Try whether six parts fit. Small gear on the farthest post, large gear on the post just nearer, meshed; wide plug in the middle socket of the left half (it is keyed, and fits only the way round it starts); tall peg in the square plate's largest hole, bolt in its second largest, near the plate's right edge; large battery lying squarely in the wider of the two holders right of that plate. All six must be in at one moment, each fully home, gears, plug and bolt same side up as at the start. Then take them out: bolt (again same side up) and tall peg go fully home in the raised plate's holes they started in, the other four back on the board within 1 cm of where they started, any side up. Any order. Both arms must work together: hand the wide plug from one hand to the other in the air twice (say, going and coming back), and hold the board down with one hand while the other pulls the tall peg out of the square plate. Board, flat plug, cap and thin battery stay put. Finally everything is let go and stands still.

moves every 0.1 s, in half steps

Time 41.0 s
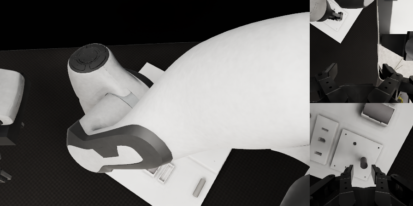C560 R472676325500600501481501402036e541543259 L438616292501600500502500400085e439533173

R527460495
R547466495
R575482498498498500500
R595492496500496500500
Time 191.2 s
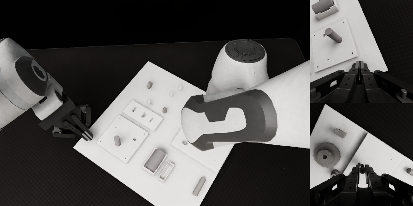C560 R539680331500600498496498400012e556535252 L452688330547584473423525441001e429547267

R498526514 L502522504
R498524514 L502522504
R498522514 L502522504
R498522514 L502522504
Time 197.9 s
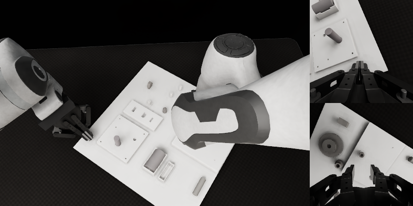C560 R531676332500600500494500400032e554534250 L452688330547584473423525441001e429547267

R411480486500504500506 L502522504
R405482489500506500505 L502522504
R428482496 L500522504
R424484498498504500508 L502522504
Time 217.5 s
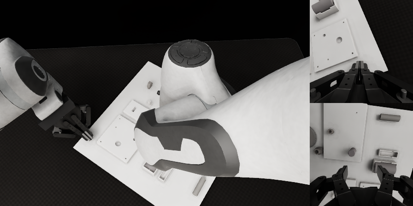C560 R511672323499600500453500412064e549532244 L452688330548584473423525441001e429547267

R452518442500512498521 L500522504
R465528456500512498515 L500522504
R475536467502510498506 L502522504
R477544473502510498506 L500522504
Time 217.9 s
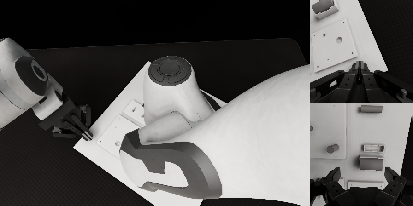C560 R504675316499600500448499415085e547533244 L452688330548584473423525441001e429547267

R477546475502508498500 L500522504
R479542475500506498500 L500522504
R486528482 L502522504
R491524487 L500522504
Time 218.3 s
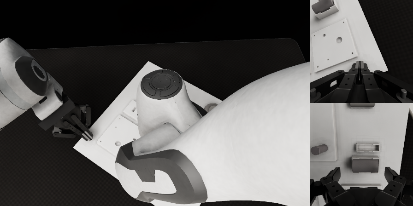C560 R501681314499600499446499416085e544534246 L452688330548584473423525441001e429547267

R495520493 L500522504
R497520494502502498500 L502522504
R495524493 L500522504
R495526493 L500522504
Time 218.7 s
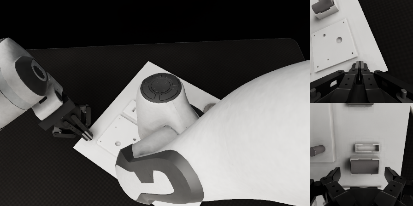C560 R501683313499600499445499417085e543535248 L452688330548584473423525441001e429547267

R493526493 L500522504
R495520493 L502522504
R496514496 L500522504
R496508498 L500522504
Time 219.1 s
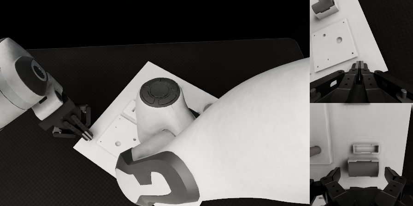C560 R500685313499600499445498417085e542536249 L452688330548584473423525441001e429547267

R498504500 L500522504
R496504500 L502522504
R498504500 L500522504
R500504500 L500522504
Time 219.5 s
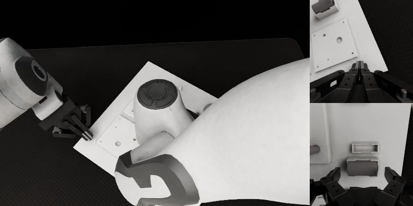C560 R500685312500600500445499417085e542536249 L452688330548584473423525441001e429547267

R502504500 L500522504
R504502502 L500522504
R504500502 L502522504
L502522504
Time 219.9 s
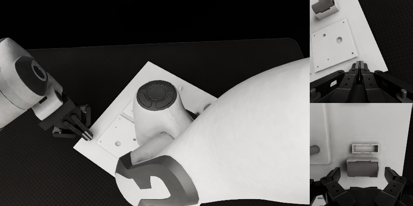C560 R500686312500600500445500417085e541537249 L452688330548584473423525441001e429547267

L500522504
L500522504
L500522504
R500500500500502500460 L502522504
R500500500500502500460 L500522504
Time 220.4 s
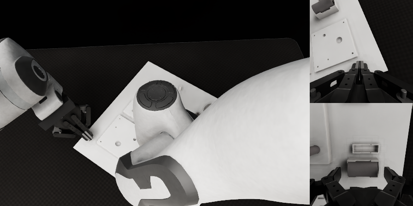C560 R500686312500600500444500417075e541537249 L452688330548584473423525441001e429547267

R500500500500502500460 L500522504
R500500500500500500460 L500522504
R500500500500500500460 L500522504
R500500500500500500460 L500522504
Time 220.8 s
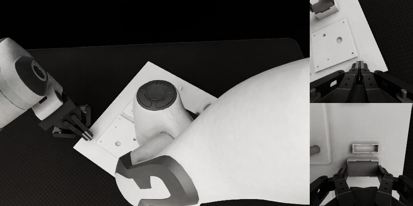C560 R500686313500600500444500417054e541537249 L452688330548584473423525441001e429547267

R500500500500500500460 L502522504
L500522504
L500522504
L500522504
L502522504
R500492498 L500522504
R500484500 L500522504
R500474500 L500522504
R502466498 L500522504
R502460498 L502522504
R502452498 L502522504
R502446498 L500522504
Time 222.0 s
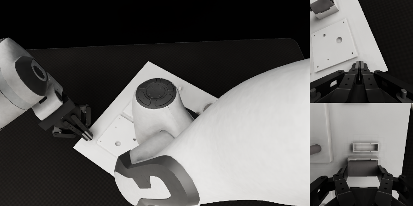C560 R500684313500600500444500417054e542536248 L452688330548584473423525441001e429547267

R502442498 L500522504
R507440495 L500522504
R511440491 L500522504
R530434479 L500522504
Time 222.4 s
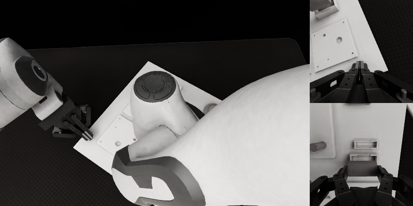C560 R499679314500600501444501417054e544534245 L452688330548584473423525441001e429547267

R550428463 L500522504
R572446446 L500522504
R590464434 L500522504
R590482432 L500522504
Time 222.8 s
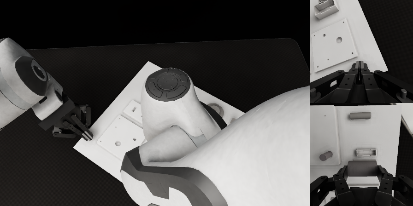C560 R506674310501600501443501418054e548530238 L452688330548584473423525441001e429547267

R573506444 L500522504
R549522459 L500522504
R531530471 L500522504
R520532480 L500522504
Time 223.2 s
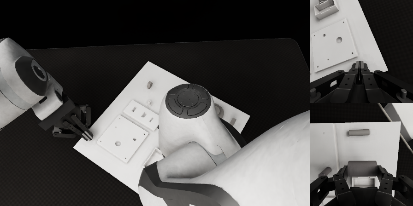C560 R513677304501600501443501418054e550529236 L452688330548584473423525441001e429547267

R517532488 L500522504
R515524492 L500522504
R515522496 L500522504
R512520497 L500522504
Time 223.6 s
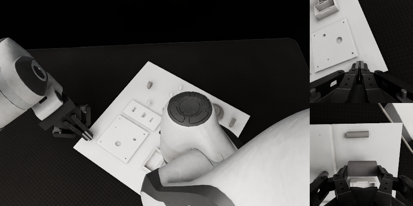C560 R513680303501600501443501418054e549530238 L452688330548584473423525441001e429547267

R512522497 L500522504
R512522497 L500522504
R512524497 L500522504
R512520497 L500522504
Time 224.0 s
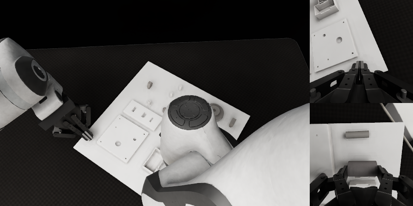C560 R514683303501600501443501418054e548531240 L452688330548584473423525441001e429547267

R512514499 L500522504
R512508499 L500522504
R510504501 L500522504
R510502501 L500522504
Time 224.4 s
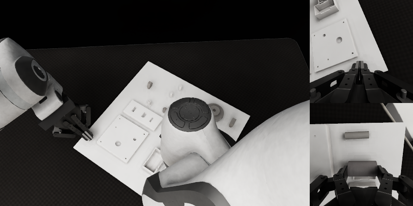C560 R514684303501600500443501418054e548531242 L452688330548584473423525441001e429547267

R510502501 L500522504
R508502499 L500522504
R504502496 L500522504
R501502494 L500522504
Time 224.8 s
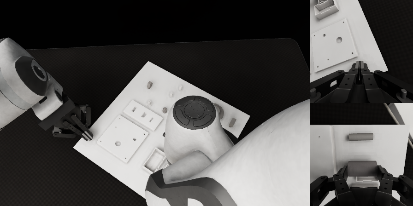C560 R516684304501600500444501417054e548531242 L452688330548584473423525441001e429547267

R497502494 L500522504
R495500493 L500522504
R496500496 L500522504
L500522504
